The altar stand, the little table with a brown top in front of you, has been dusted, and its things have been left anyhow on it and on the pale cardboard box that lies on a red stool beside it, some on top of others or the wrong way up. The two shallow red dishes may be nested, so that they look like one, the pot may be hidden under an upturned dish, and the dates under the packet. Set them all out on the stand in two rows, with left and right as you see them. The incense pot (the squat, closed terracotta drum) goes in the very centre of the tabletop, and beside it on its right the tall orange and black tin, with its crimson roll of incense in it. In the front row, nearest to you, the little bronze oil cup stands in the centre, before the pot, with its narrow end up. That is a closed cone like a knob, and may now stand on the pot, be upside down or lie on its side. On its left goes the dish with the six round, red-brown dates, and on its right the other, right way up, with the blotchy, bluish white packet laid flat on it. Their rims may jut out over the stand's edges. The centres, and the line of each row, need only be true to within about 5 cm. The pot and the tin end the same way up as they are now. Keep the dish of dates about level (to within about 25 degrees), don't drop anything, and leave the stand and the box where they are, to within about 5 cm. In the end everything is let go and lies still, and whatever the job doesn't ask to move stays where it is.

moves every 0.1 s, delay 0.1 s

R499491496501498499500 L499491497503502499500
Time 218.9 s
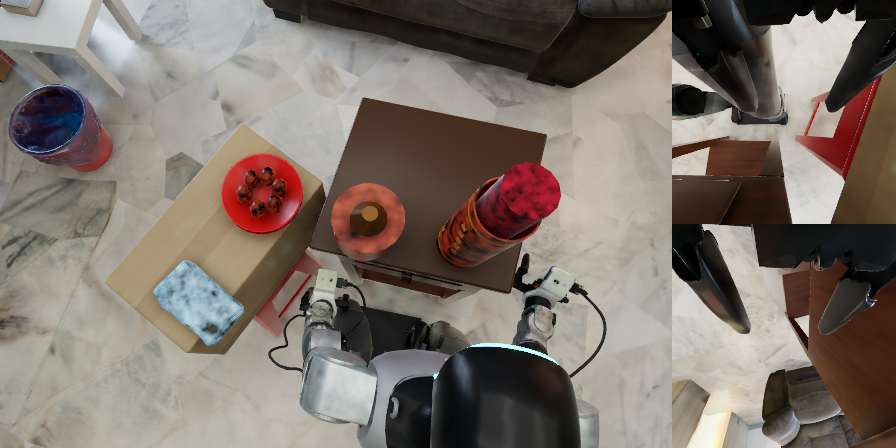C575 R616741291540544581589503455078e580687229 L494773277509591540599497484078e492688241

R498482492501497499500 L499482495507505498500
R496464490503494498500 L501465497513509496500
R495451492505493498500 L502459492514512495500
R493444489506491498500 L501452492517513494500
R491442488507490498500 L500450491518514494500
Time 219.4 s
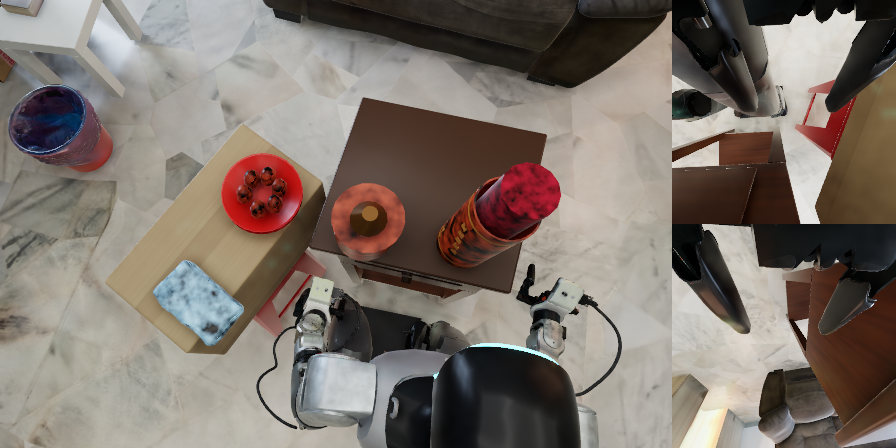C575 R615730283535542584592501461078e576687213 L492761273518582554596497473078e487685222

R485444486507488498500 L501448493519514493500
R480446484507487498500 L503446495519514492500
R470451485506485498500 L503443499520514492500
R463456486506483499500 L500441501520513492500
R468469492505486499500 L499453504515510494500
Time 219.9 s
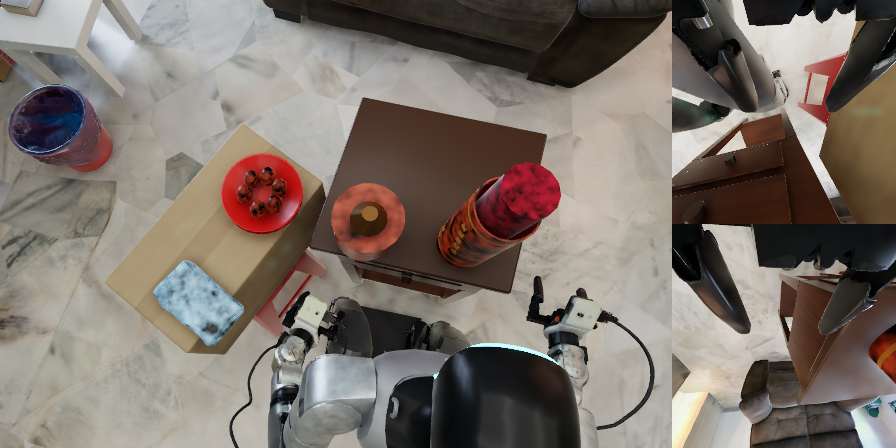C575 R605710275518536592598501481078e574682197 L492739268538564566588497452078e481677208

R478480496504490500500 L499466505510507496500
R484487498503493500500 L499476505507504497500
R486490496502495500500 L498479503505504498500
R486490496502495499500 L497479502505503498500
R486491496501495499500 L496479502505504498500
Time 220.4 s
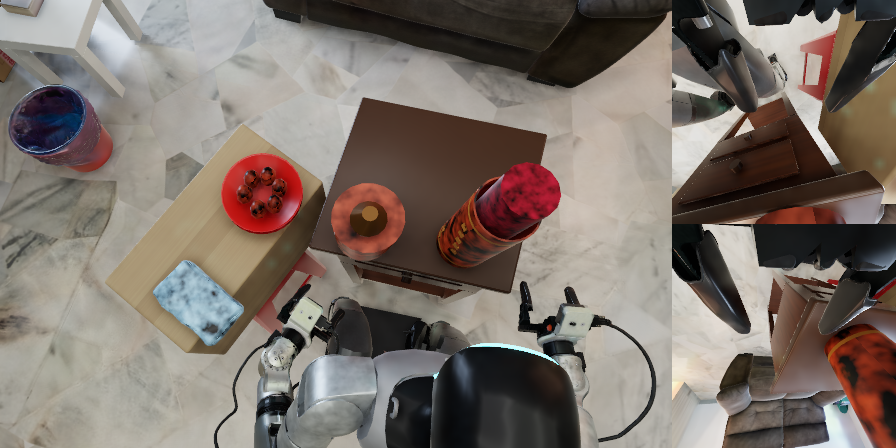C575 R597704274506532594600501493078e572679192 L493728270548555569583498444078e478673205

R486491496501494499500 L497479502505503497500
R486493497501495499500 L497480504505503498500
R486495498501495499500 L497480505504503498500
R486495499501496499500 L497480505504504498500
R486496499501496500500 L497481505503503498500
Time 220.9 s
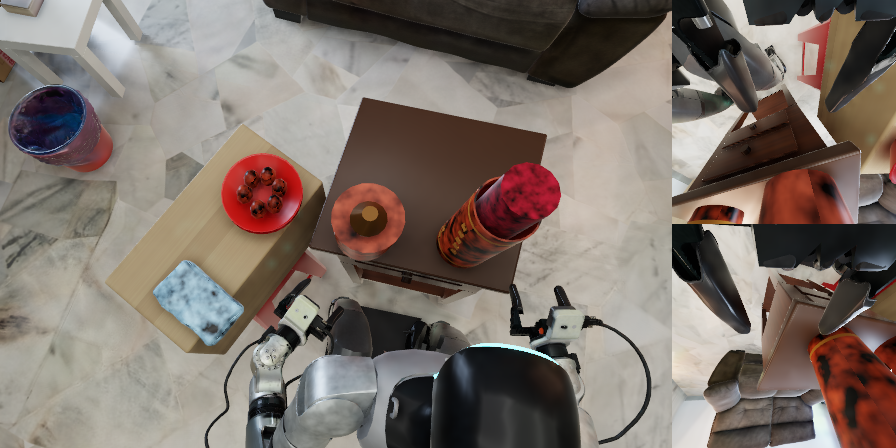C575 R590702274499531595600501501078e571678190 L493721272554548569579498439078e475671205

R486496498500496500500 L498481505503503498500
R486496498500496500500 L498481505503503498500
R486496499500496499500 L497481505503503498500
R488497499500496499500 L497484504503502498500
R488498500500497500500 L498484506503502499500
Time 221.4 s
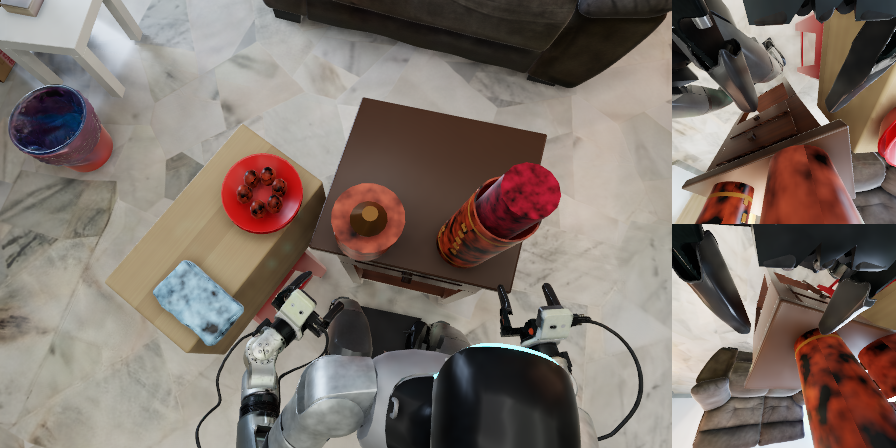C575 R585701274494530595600501506078e570677189 L493714274559544568576498435078e473669206

R488499501500497500500 L499485508503502499500
R487500502 L499484509502503499500
R487500502500498500500 L499484509502503498500
R488500502500498500500 L499484509502502498500
R490499502500498500500 L499486509503502498500
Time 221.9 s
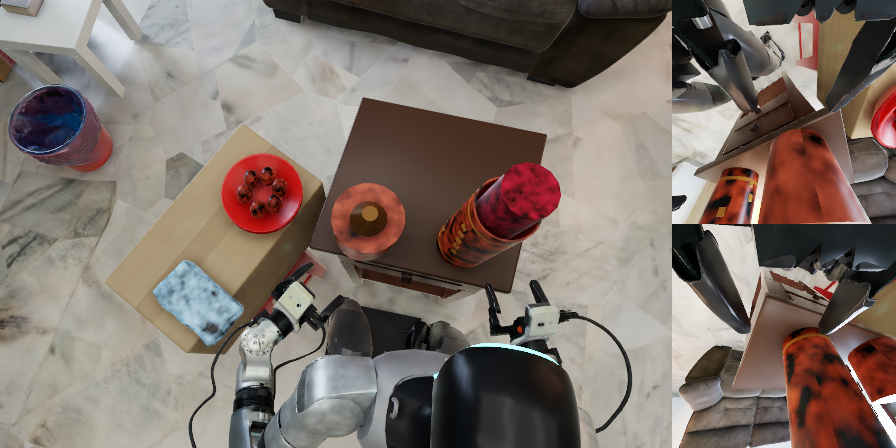C575 R579701275489530595599501511078e570677189 L494709277564540566572498431078e470669207

R491499502500498500500 L499487508503502499500
R492499502 L498488507
R492499502500499500500 L498489506502501500500
R494499501 L498490506
R495499501501499500500 L499491506502501499500
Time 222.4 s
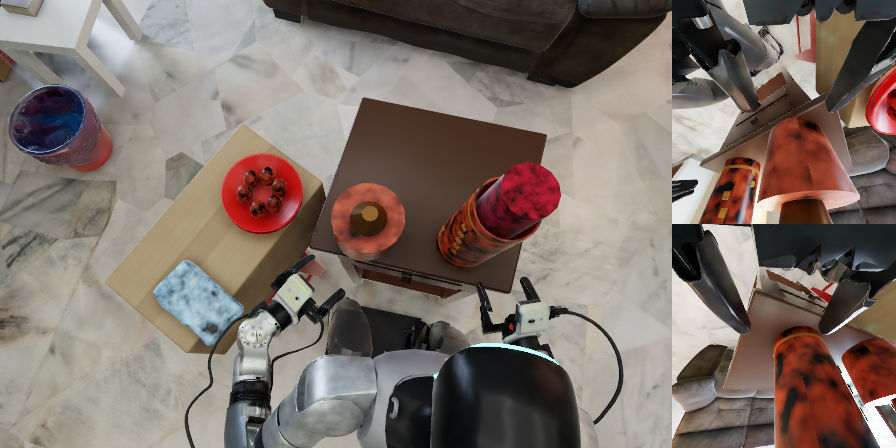C575 R575702276486531594599501515078e569678190 L495705280567537565570499429078e469668209

R495498501 L499492506
R495499501 L499492506
R495500501500499500500 L498493506
R496499501 L498493506501500500500
R497500500 L498493505
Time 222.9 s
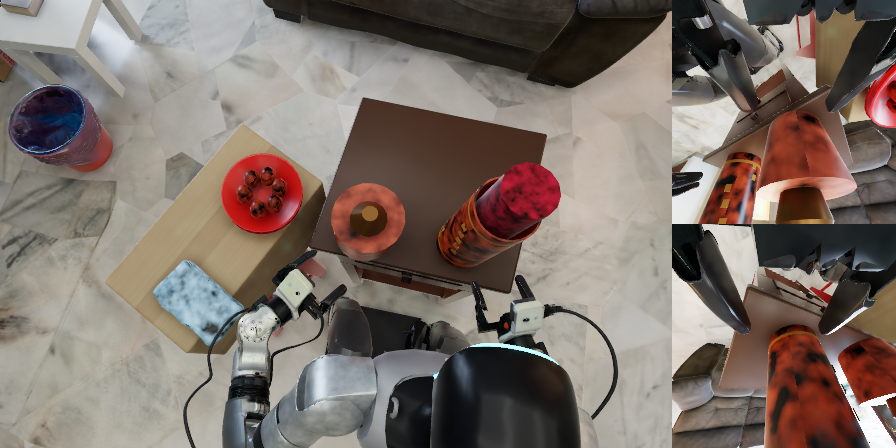C575 R573702277485530594599501516078e569678190 L496703282568536564569498427078e468669210

R497500500 L498494505
R497500500 L498494505501501500500
R497500500 L498494505
R497499500500499500500 L498494505
R497499501 L497495504
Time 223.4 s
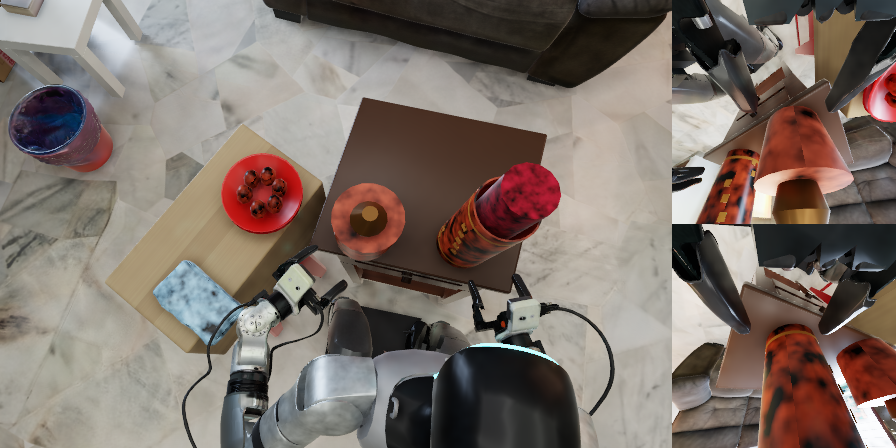C575 R572702277484530594599501517078e569678191 L496702284569535563568498427078e467669212

R497500500 L498494505502500500500
R497500500 L498493505
R497500500 L498493505
R497500500 L498494504
R498500500 L498494504
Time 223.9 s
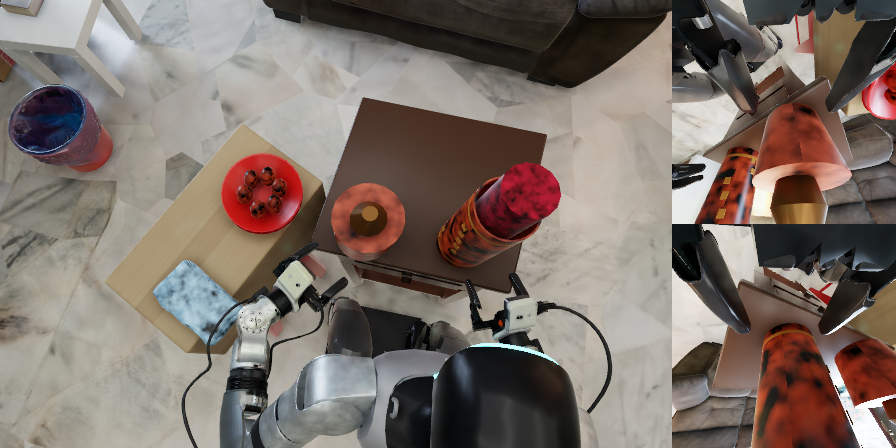C575 R570702278483530594598500518078e569679191 L497701285570535563567498426078e467669213

L497495503
L497496502
L497496502
L497496502
L498497501
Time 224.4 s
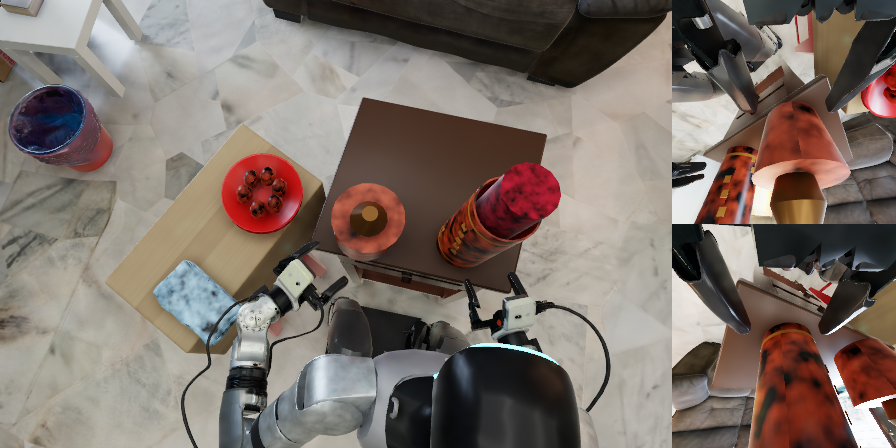C575 R570702278483530594598500518078e568679191 L496700285570534563567498426078e466669213

L499498500
hold
hold
hold
hold
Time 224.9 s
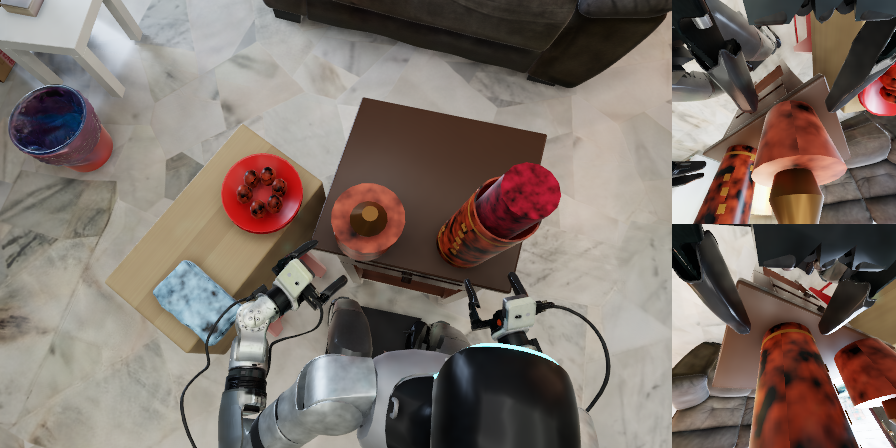C575 R570702278483530594598500518078e568679191 L496699285570534563567499426078e466669213

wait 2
R498503503 L502504504500501500500
R496505506 L505508508
R494508509 L507512510499502500500
R493509509 L508514509
R493510510 L508514509499502500500
R493510511 L509512509
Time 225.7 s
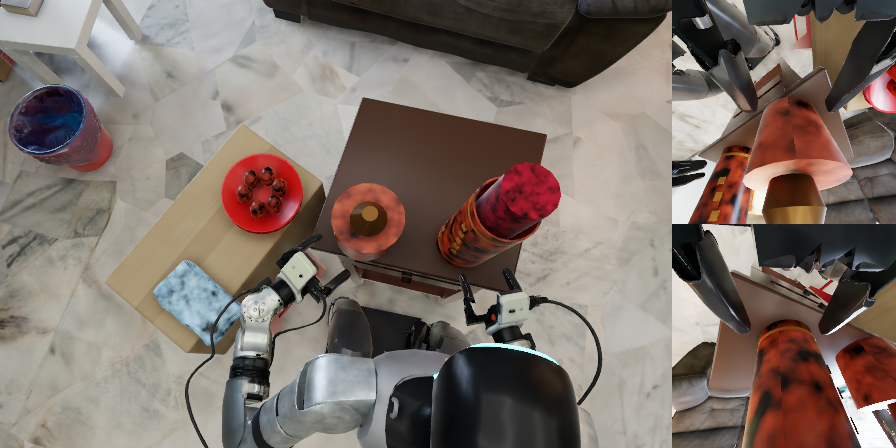C575 R568704281484530594599500517078e568681194 L498703289571534562566499425078e467672218

R492509512 L510511510499502500500
R494507509 L508508506
R495505509 L509507506
R497503511 L512504507
R497502510 L512503508
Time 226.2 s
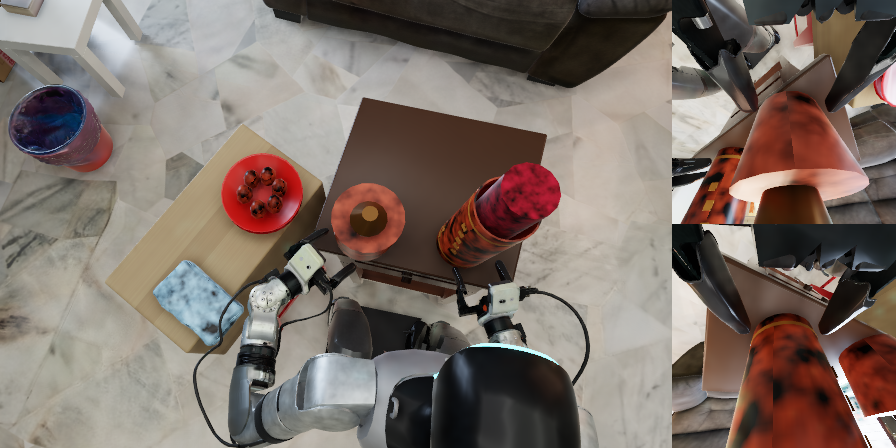C575 R566707285484530594599500517078e567683197 L501705293572534561565499424078e468675222

R499503509 L513502507
R501502510 L514501508500502501500
R503501511 L516501509
R503502509 L513501508
R505502509499501500500 L514501507
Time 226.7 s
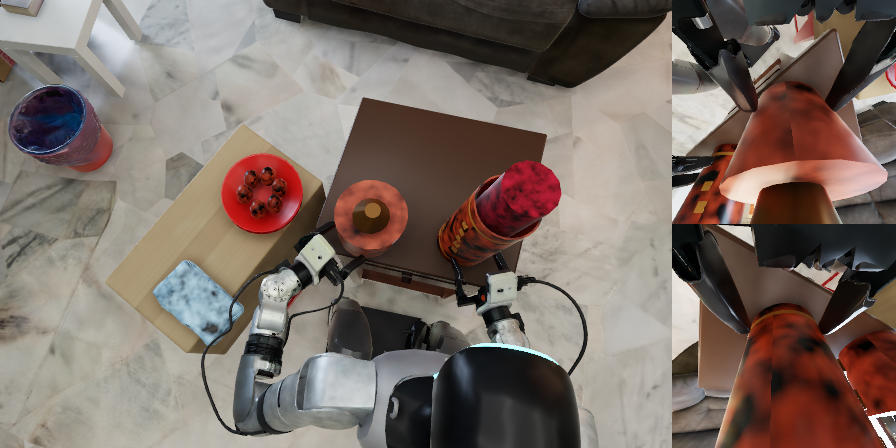C575 R566707289483530594598500518078e568685202 L506706297572535560564499424078e469677225

R507502511499502501500 L515500508499501501500
R508502512499503501500 L517500510
R508501510 L514500508
R508501510 L514500508
R508501511499502500500 L515500508500502500500
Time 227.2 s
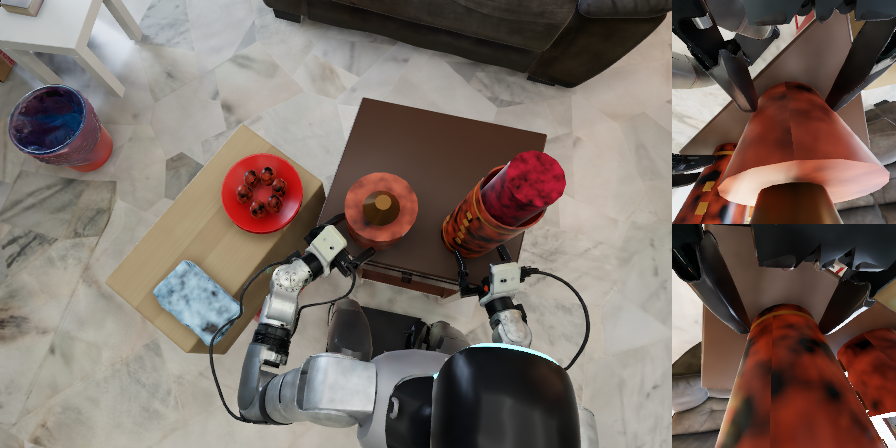C575 R568707294485531594599500516078e569687206 L511706301572537560564499424078e470679230

R509501513 L518500510
R508501510 L515501508499502501500
R508501511499502501500 L514501508
R508501511500503501500 L515501508
R510501513500503500500 L517499510
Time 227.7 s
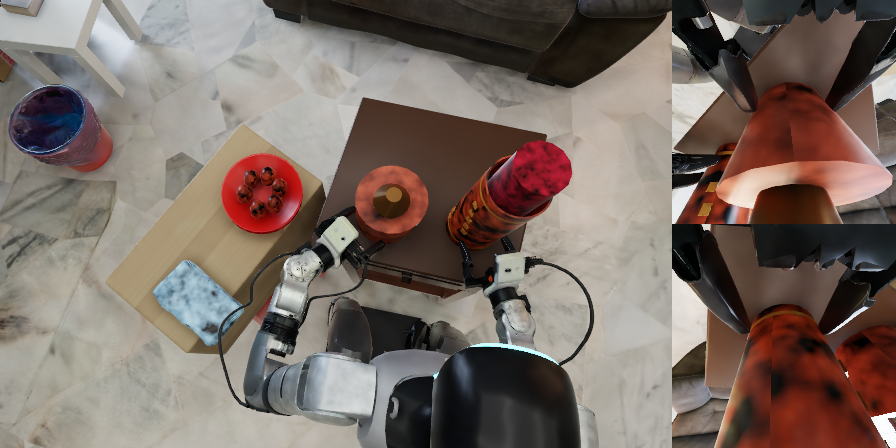C575 R571707298487532594599500513078e570688210 L516706305572538558564498423078e472680234

R508500511 L515500508
R509499511500502500500 L514500508500502501500
R508500512 L515500509
R510500513499502501500 L517500510
R508500511 L515500508500501501500
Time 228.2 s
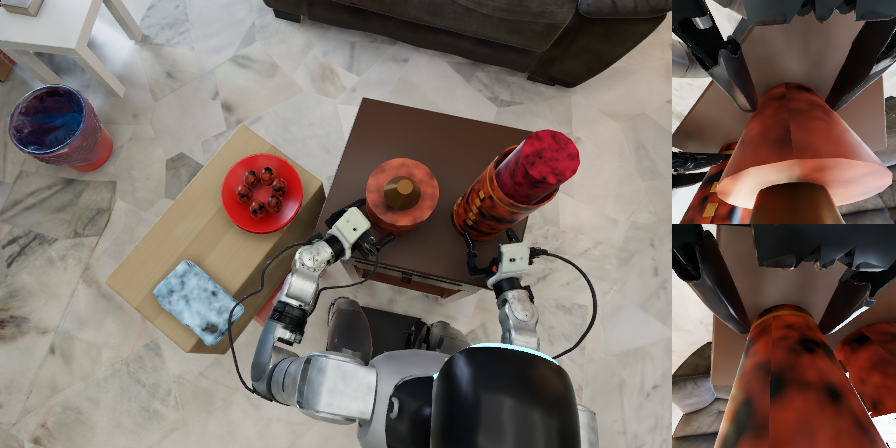C575 R574707303489532594599500511078e571688215 L521706309572539557563498422078e474682239

R509500511499502500500 L515500508
R509500512500503500500 L516500509500502501500
R510500514 L518499511
R509500511 L515499509
R508499511500502500500 L515499508500502501500
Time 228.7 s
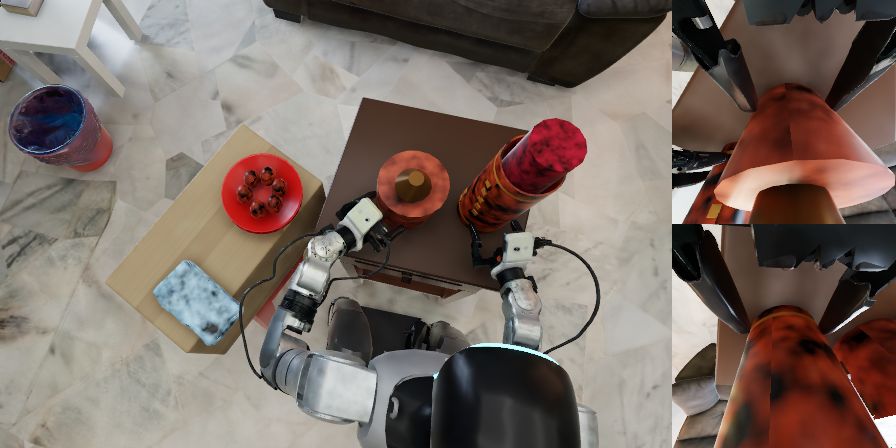C575 R577708306491533594600501509078e572689219 L526706312572540557562498422078e477683244

R509498512 L515499509
R510498513500502500500 L516499510
R509498512 L516499509500502501500
R508498511500502500500 L515499508
R508498510 L514498507
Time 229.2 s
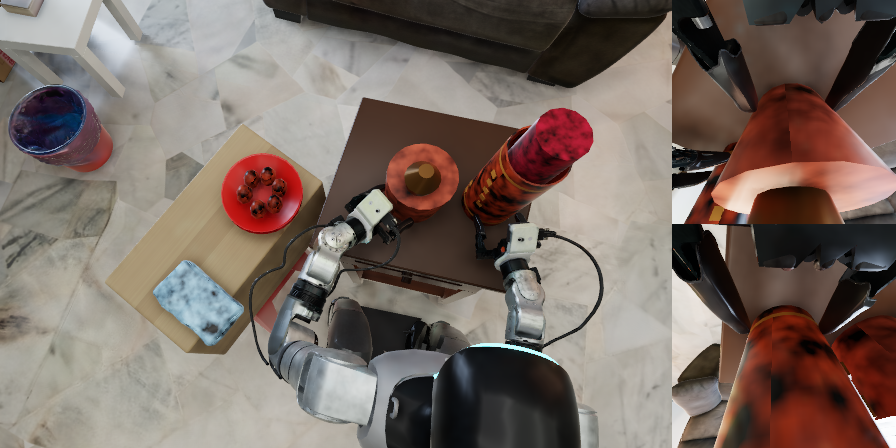C575 R579708310493534594600501507078e573689223 L530707316572541556562498421078e480683248

R508498510 L513498507
R507498509500502500500 L512497506
R507498509 L512497506
R506497509 L512496506501502501500
R505497508 L512496505
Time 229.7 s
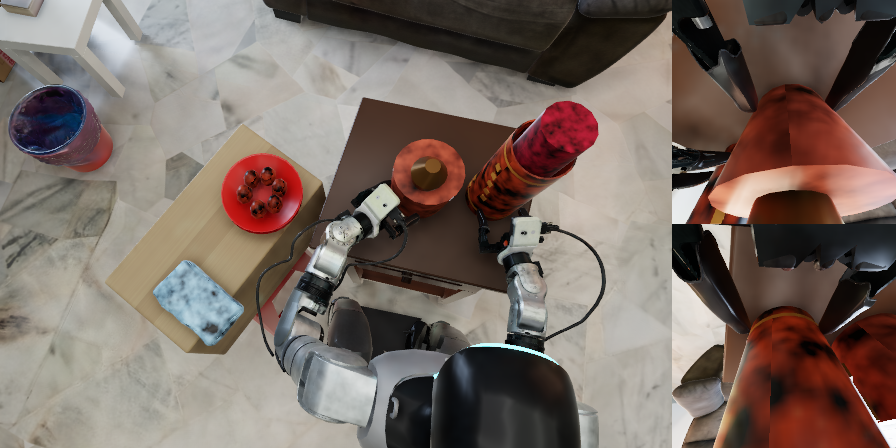C575 R581708313495535594600501505079e574688226 L534707318572542555562497421078e483683251

R505496507 L511497504
R505496507501501500500 L510496504
R505496507 L510496504
R505496507 L510495504
R505495507 L511495504
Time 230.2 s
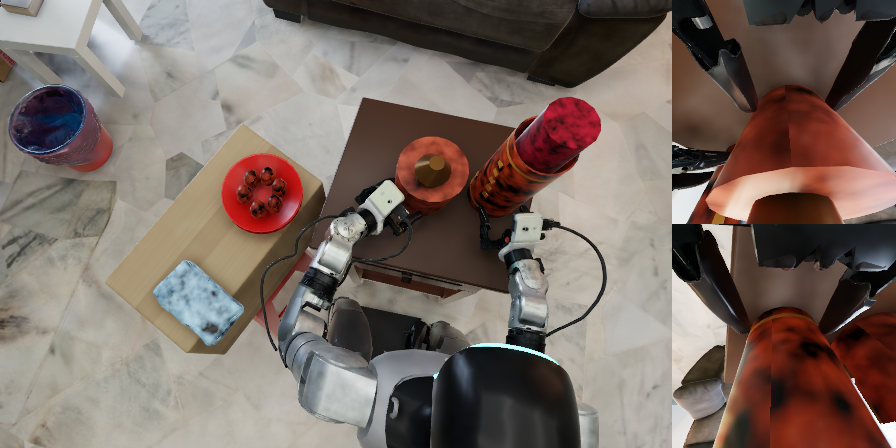C575 R582709315495535593600501504079e575688228 L535708319572543555561497421078e484683253

R505495507 L511495505
R505495507502501499500 L510495505
R505495507 L510495504
R505495507 L510495504
R505495508501501500500 L511494504502502501500
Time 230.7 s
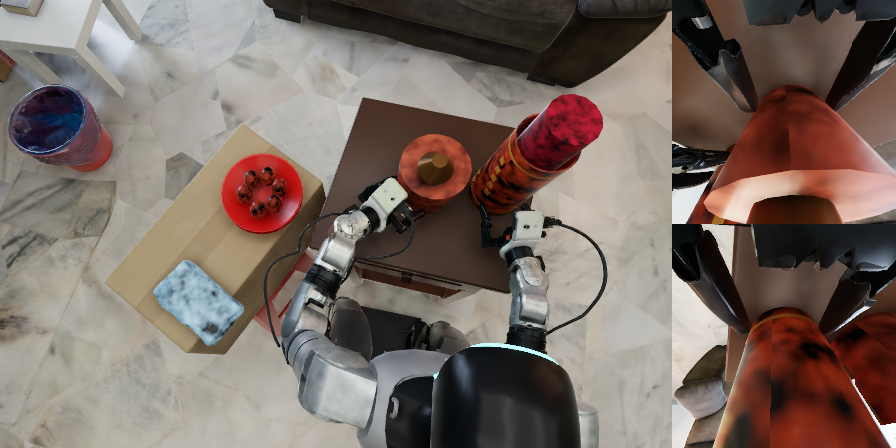C575 R583709316496535594600501504079e575688229 L536708321572543554562497421078e485683254

R505494508 L511494505502502501500
R505495507 L511494504
R504495506 L510494504502502500500
R503495505 L509494503502502500500
R503494505 L508494502502502500500
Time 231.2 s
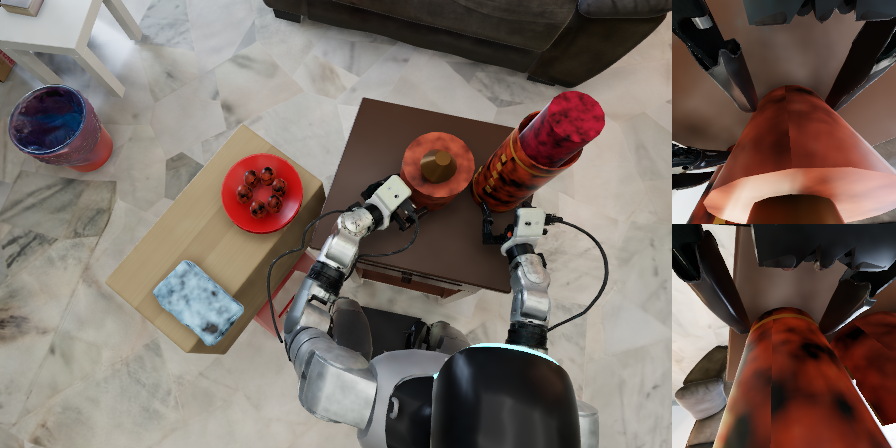C575 R584709317496536593600501503079e575688231 L538708322571544554562497421078e486683256

R503494505 L507494501502502500500
R503495505 L508494501502502500500
R502495504 L508494502502502500500
R501496502 L506495501502502500500
R500497501 L504497501
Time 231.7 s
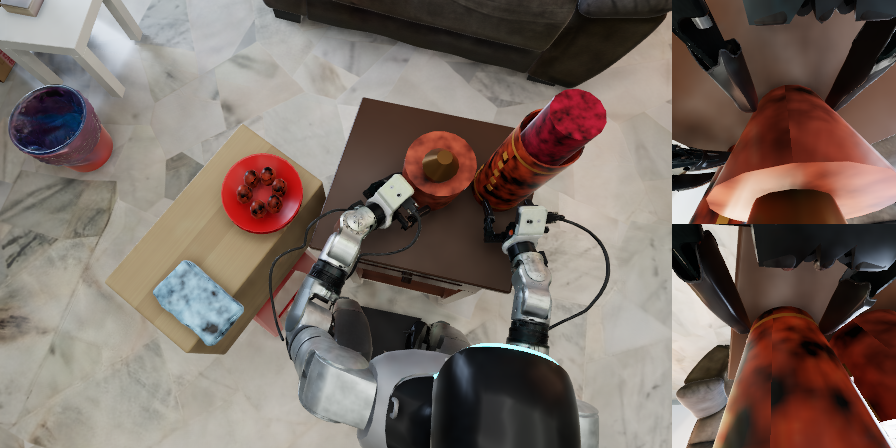C575 R585708318497535594600501503079e576687231 L539707322572544554561498421078e487682256

R500498501 L502498500
R500498501
R500498501
hold
hold
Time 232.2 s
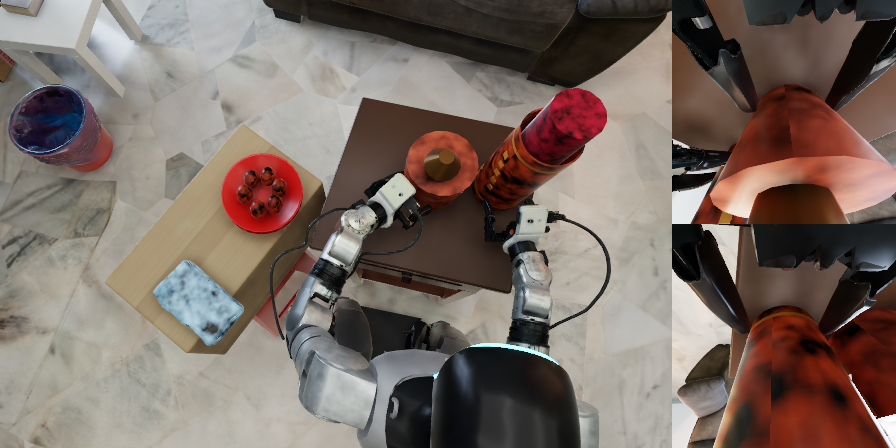C575 R585708318497535594600501503079e576687231 L540707322572543554561499420078e486682256

hold
R500499498 L495498497
R500498495 L491496494
R500498493 L486495491
R500501491 L484495491
R499503493 L489496494
R499503493 L488498496500500502460
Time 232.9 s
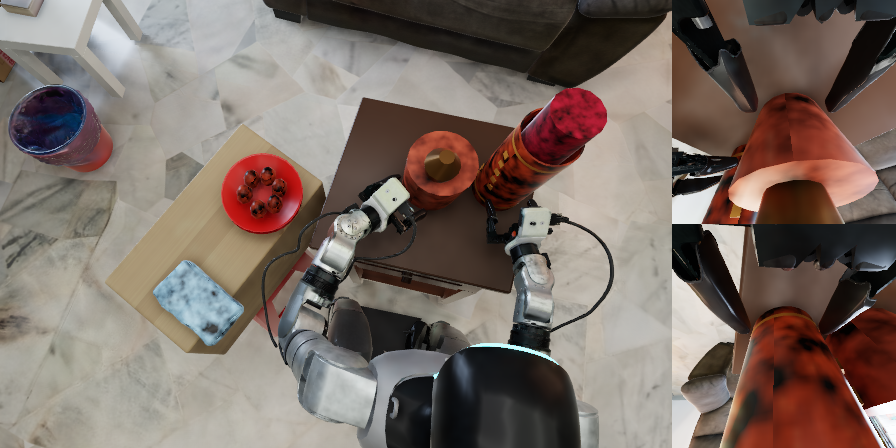C575 R585706317498533594600500502079e576688229 L536704319572543554560500420078e483682254

R498502492 L485500495500500504460
R498502490 L480501494501499506460
R498502490 L481500494501499506479
R499502490 L481500494501499506491
R498502490 L480500495501499507500
